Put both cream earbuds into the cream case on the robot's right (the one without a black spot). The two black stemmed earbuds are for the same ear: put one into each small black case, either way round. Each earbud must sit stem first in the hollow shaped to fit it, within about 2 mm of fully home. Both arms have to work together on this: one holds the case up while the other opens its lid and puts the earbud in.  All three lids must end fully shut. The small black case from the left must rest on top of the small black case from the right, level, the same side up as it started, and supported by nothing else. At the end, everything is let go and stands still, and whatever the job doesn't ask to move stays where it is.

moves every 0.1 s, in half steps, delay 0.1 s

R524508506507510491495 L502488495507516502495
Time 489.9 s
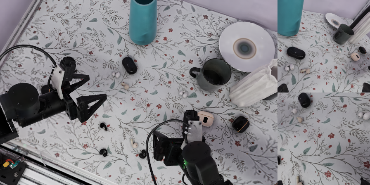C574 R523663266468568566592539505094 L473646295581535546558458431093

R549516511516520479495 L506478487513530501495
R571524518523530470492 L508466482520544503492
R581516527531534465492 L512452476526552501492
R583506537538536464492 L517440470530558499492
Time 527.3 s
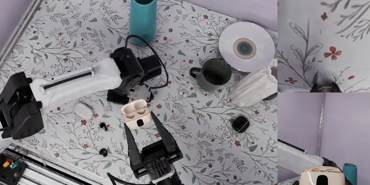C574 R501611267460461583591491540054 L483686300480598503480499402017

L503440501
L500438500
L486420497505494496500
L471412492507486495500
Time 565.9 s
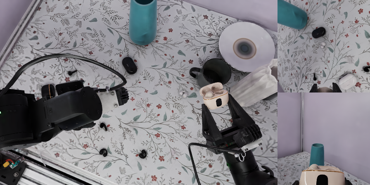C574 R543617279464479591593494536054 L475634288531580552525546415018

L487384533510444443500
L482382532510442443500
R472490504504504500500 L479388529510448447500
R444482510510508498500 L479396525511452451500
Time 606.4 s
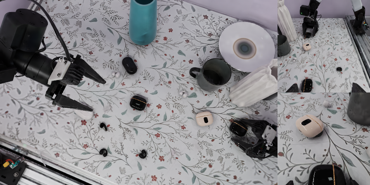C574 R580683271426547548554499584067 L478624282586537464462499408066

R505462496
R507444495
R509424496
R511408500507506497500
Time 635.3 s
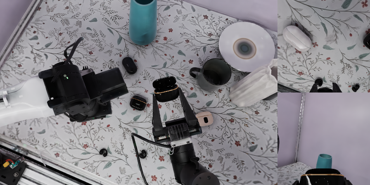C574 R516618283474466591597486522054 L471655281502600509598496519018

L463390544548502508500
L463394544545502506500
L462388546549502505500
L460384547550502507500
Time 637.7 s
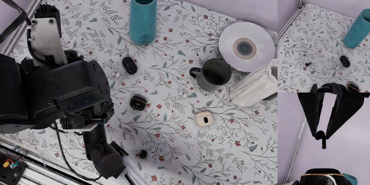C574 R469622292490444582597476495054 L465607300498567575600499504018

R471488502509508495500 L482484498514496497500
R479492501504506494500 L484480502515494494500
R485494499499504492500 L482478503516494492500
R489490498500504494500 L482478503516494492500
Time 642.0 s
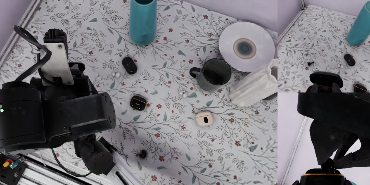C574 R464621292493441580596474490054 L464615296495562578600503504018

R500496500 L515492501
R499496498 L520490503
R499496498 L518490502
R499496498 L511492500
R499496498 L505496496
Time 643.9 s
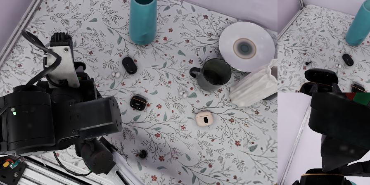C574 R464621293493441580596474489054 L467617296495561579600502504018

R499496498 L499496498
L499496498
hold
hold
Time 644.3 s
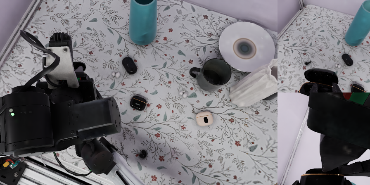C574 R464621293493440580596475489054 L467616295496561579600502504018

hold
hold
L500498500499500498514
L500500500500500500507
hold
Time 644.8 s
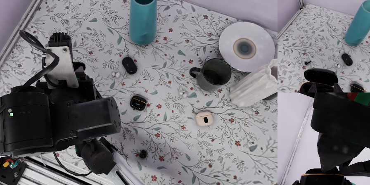C574 R464620293493440580596474490054 L467616295496562579600501504028

hold
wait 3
L496478501
L493454503
R497492503509496490500 L485446506503496492500
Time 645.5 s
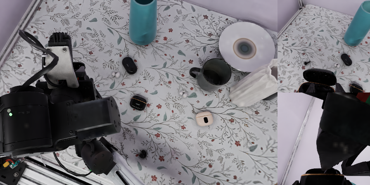C574 R464621293493440580596474490054 L467615295497561579600499504025

R494484507518492480500 L478460509506490487500
R490478508527488469500 L469486509501486485500
R489476511531488463500 L464484512497484480500
R494478513534490459500 L460482513490484474500
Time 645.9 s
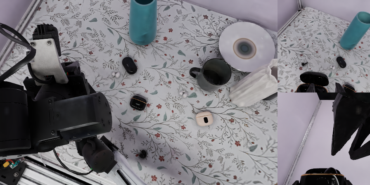C574 R461619292484436575595468493054 L465608295500561579599491506025

R493482509534490459500 L463486514483486472500
R490486502535490457500 L466496511474490471500
R486490497535488457500 L476504509467494470500
R487496494534490459500 L481512507461498470500
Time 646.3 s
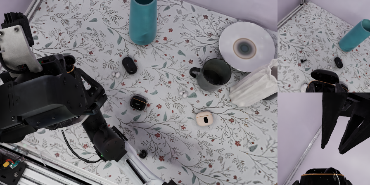C574 R461616294468430563588454493054 L458604297504566575597478514025

R492500495532490460500 L486516503457502471500
R493504494531492463500 L492518501456508474500
R498506494528494466500 L497518497457514476500
R500506496527494469500 L500518496457520476500
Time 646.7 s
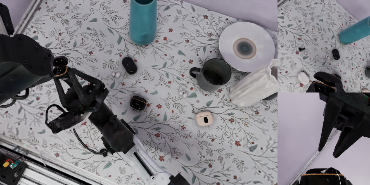C574 R458615293449428548578439491054 L453605298514579560591467523025

R502508495527496470500 L502518495457524476500
R505508496526496473500 L504518494457528476500
R509508496525496476500 L508518493457530478500
R509510496523496476500 L511518489457534478500
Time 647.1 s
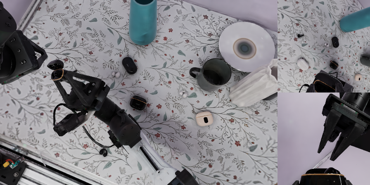C574 R457617291437431536570430488054 L450607298526587542588461526025

R511510496523498476500 L510520488455536478500
R511512496524498478500 L508520486455538478500
R514512497522498479500 L506520487456540480500
R515506499516500485500 L519518499466534485495
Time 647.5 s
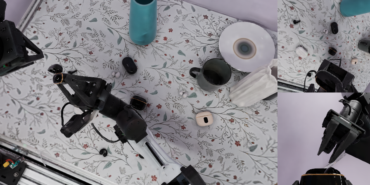C574 R457619290429435528564425484054 L448608298537590524587458525025

R514502503512502491500 L530512512479526489495
R512496504507506497500 L536506523488518492492
R513492506504506500500 L533504530493514494492
R516490509503508503500 L531510527496508495493
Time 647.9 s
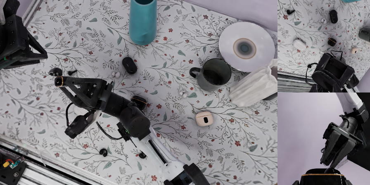C574 R457620289425438522560422482054 L451610300542590511587456521015

R516490509503508503500 L533518520497506497500
R516490509503508503500 L532520511497506497500
R514490508501506504500 L530518512497506497500
R513488506501506504500 L532522511497504497500
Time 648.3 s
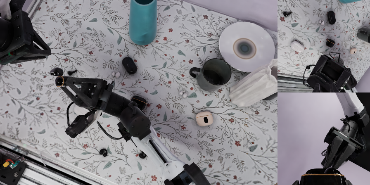C574 R458621290425438523559422481054 L452611302543590510588456520012

R509484501 L534526511495504498500
R506486500 L537528512497504497500
R504486499 L537526512
R502492499 L535528514
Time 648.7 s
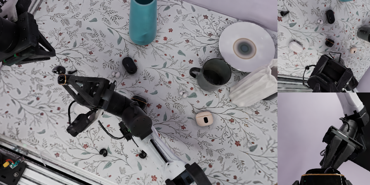C574 R459620291426437524559422479054 L454612302543590510588456519012

L531524514
L526520513
L522518513
L519516512
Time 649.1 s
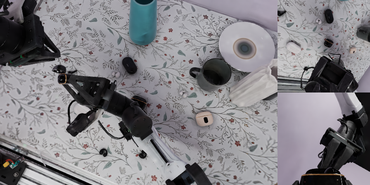C574 R460619291427436525560423479054 L456613302544589510587455519012

L519518512
L519518512
L517516511
L512510504
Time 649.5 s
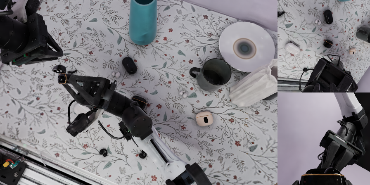C574 R460619291427436525560423479054 L458615303543590509588456519012

L506502500
L502496495
L500496496
L499496496
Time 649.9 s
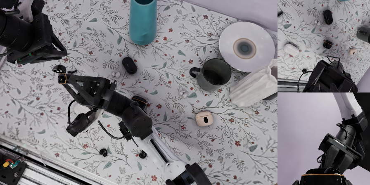C574 R460619291427436525560423479054 L459616304544590509588456519012

L499496496
L497496499
L497498499
L497498499
L497498499
L497498499
L497500493
L498502484
L499504479501500502500
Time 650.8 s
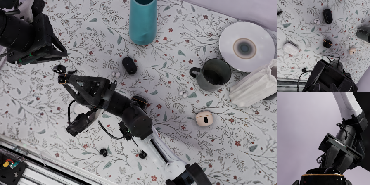C574 R460619291427436525560423479054 L459617303543590507588456519012

L500498477
L494490479
L488490473
L484488468
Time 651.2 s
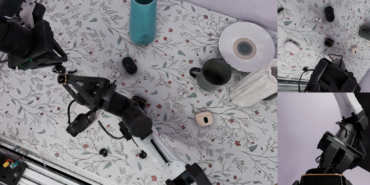C574 R460619290427436524560423479054 L459617301543590508588456519012

L482488464
L485492465
L486498469
L487502471
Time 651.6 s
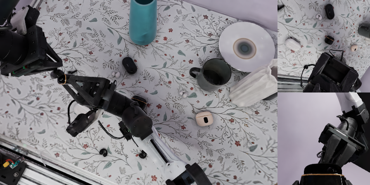C574 R459619290427436524560423479054 L457616297544589509587455518012

L488502475
L489500483
L492498490
L482490498
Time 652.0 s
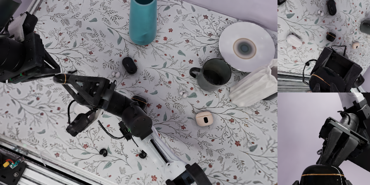C574 R459619291427437524560423479054 L456616294544589508588455518012

L471482502
L462472506
L456462508
L464466507
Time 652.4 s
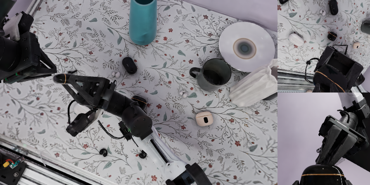C574 R459619291427437524560423479054 L454614294544590508587456520012

L477482500
L487494499499504503500
L491496499
L493496503
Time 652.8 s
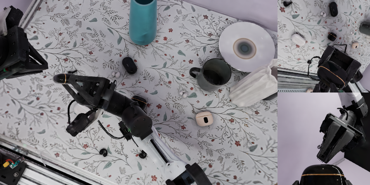C574 R459619291427437524560423479054 L451612294544590508587455520012

L493494505
L493496505
L495498504
hold
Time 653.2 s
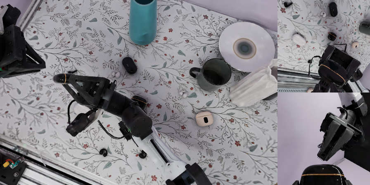C574 R459619291427437524560423479054 L450610294544589508587455519012

hold
hold
hold
hold
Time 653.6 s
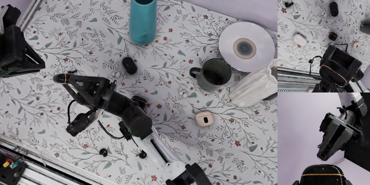C574 R459619291427437524560423479054 L450611294543590508588456518012

hold
hold
R520510497486500497500 L508502499509512495540
R540520493469502492500 L514504497517524489540
R562530489456504491500 L519508495526536484539
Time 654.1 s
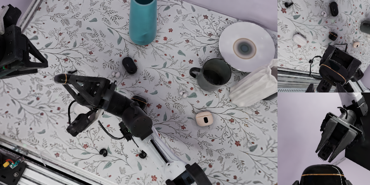C574 R460622291425439527558421483054 L450611294544590507588456517039

R582504484456506497500 L522504491533540479515
R594484484458508503500 L525494493539544474509
R599490484459508505500 L530490495541544474500
R572494488470506505500 L527490498533534479500
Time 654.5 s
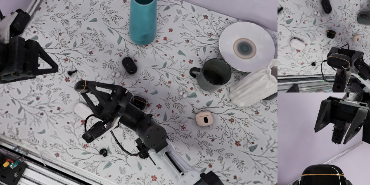C574 R470628289423454544553415503054 L451614293551586508586449497065

R569508489471504507500 L528492500531534480500
R570520486468504506500 L528496500531534480500
R568524483467504504500 L525498497527532481500
R579516483471504507500 L524494495529532480500
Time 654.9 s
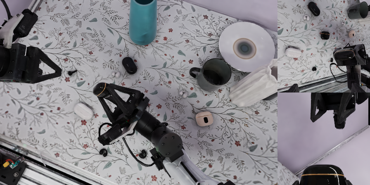C574 R481632287425463555554417517054 L454615292558581510580445478065

R581508482471506509500 L525488497530532478500
R580516480469504509500 L524492495528532479500
R582522480467504510500 L522492496528532479500
R582522480467504510500 L523492498528530479500
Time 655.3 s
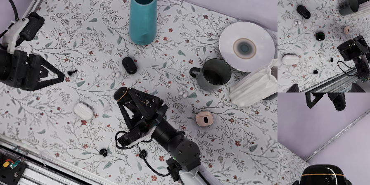C574 R495637286429472565557424529054 L456616291566575509571443459065

R585526476467504510500 L522494496528532479500
R587528476467502510500 L522494496528532479500
R585530476467502510500 L522492496530532478500
R583534475466500511500 L521492494530532478500
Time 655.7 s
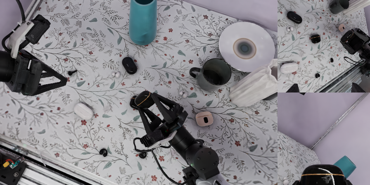C574 R507641284434479572562431537054 L458617291571571506562443447065

R553526476475496507500 L519490495525524482500
R551528472478494509500 L517488494523524483500
R553530469478492509500 L518488495525526482500
R568540466471494509500 L518494491525528482500
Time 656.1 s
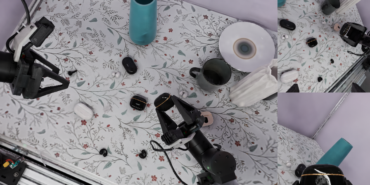C574 R519645283438487578567440543054 L460617290575566504552445435065

R558526472479494508500 L514494492521524483500
R555522471479492508500 L516494492523524483500
R554528467479490508500 L516492492523526481500
R562538461475490507500 L515494490525528480500
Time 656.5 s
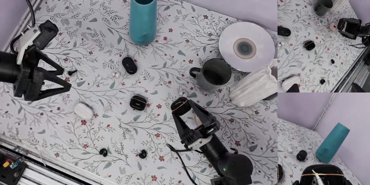C574 R531650281441493581571448547054 L461618290578562501542448426065

R552532468479492506500 L514492491521524481500
R549532466477490507500 L514492491523526481500
R549532464474488505500 L515492490525528480500
R558540461468488506500 L515494490526530479500
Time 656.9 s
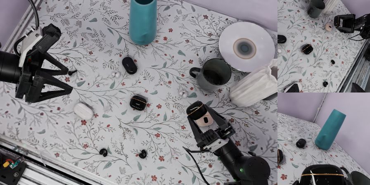C574 R542655280443500582574457551054 L463618289582558497531452418065

R545534466474490505500 L513494489521524483500
R542540463470488505500 L515496488521526483500
R543548460465488505500 L517498487523528483500
R550552457462488506500 L517502489523530483500
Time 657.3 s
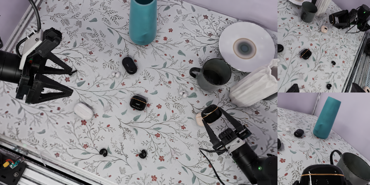C574 R553658278445508583576465554054 L464618288585553493519458411065

R563552457459490505500 L517506489523532483500
R556558455455488506500 L518508491523534481500
R549558456457484506500 L517510489523532481500
R547550461460484507500 L517510487523532481500
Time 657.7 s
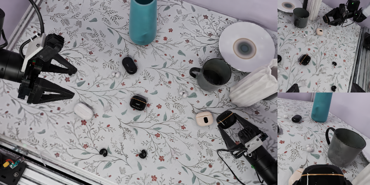C574 R566664275448522582580478556054 L466618288586549487505467406065

R540542464464484507500 L514508486521530483500
R531538463469484508500 L515506488520528484500
R518532463475482507500 L513506489516524485500
R509524467479482508500 L511504489514520486500
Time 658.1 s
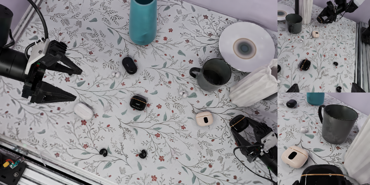C574 R577670273449536578581489558054 L468619287587545481492475403065

R501518470484482508500 L510504488514522486500
R496514472488484509500 L510504488516524485500
R495512474490484508500 L510508488514526486500
R493512477491484510500 L510506488514524486500
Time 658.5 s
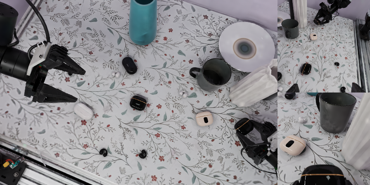C574 R581673271448542574581495559054 L469620286587543476482483403065

R492506479495484508500 L508500488512520487500
R487504482497486510500 L510498486516526485500
R480508480500486511500 L513498484521532481500
R477506483500486511500 L513498484520530484500
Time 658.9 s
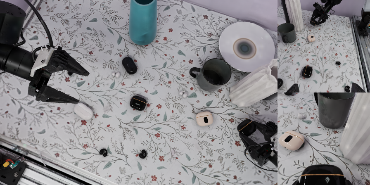C574 R583673270448545573580497559054 L470622286586541471473490404065

R477504485502486510500 L509494484512522487500
R477504485502486510500 L504488481507516491500
R480504486502488510500 L502484482503512492500
R484504487501490508500 L503488484500508494500
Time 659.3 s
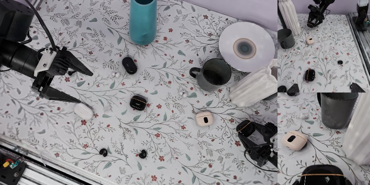C574 R582673270446544572579497561054 L471622286585540467465499406065

R488504490500494506500 L503492484496508495500
R493502492 L501494487497506497500
R496502495 L501496491
R499504496 L500498496
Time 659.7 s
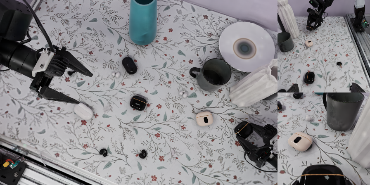C574 R581673269442542570577499564054 L471621285586538465462500407065

R499506496
R499506498
R499504498
hold
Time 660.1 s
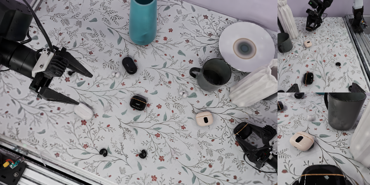C574 R580674268442542569576500564054 L471621285585538464462499408065

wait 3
R503516503
R503532503
R503548501
R503554501
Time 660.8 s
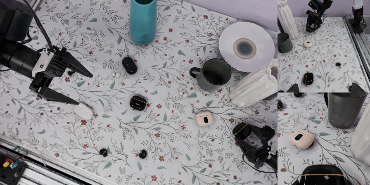C574 R580677268441542569576501564054 L471621285585538464462499408065

R503536503
R505516509505500496500
R505504509507500495500
R505504509505500496500
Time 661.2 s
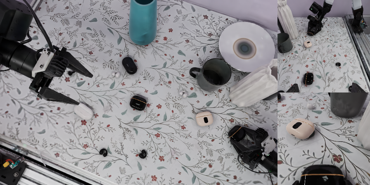C574 R580683267441543569576502564054 L471621285585538464462499408065

R505504507
R504504505
R503502503501502497522
R503502503501502497522
